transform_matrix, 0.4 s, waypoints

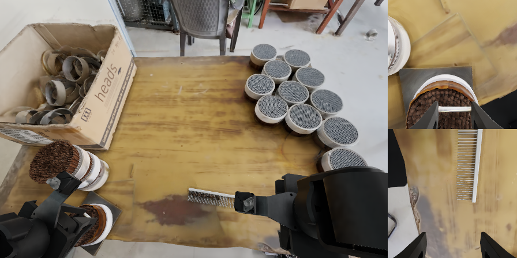R 452 -169 94, -2 5 -100, 100 -9 -3, 49. L 423 211 78, 29 -14 -95, -44 -90 0, 29. Camera 444 -28 443, 46 8 -89, 6 -100 -6
right matrix: 0.090 0.996 -0.024 0.452 0.995 -0.089 0.047 -0.169 0.045 -0.028 -0.999 0.094; gripper: 0.049
left matrix: 0.851 -0.440 0.285 0.423 -0.418 -0.898 -0.138 0.211 0.317 -0.001 -0.948 0.078; gripper: 0.029

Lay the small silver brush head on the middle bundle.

right matrix: 0.086 0.996 -0.018 0.453 0.995 -0.084 0.056 -0.169 0.055 -0.022 -0.998 0.095; gripper: 0.050
left matrix: 0.842 -0.445 0.304 0.412 -0.422 -0.895 -0.143 0.228 0.336 -0.008 -0.942 0.074; gripper: 0.000
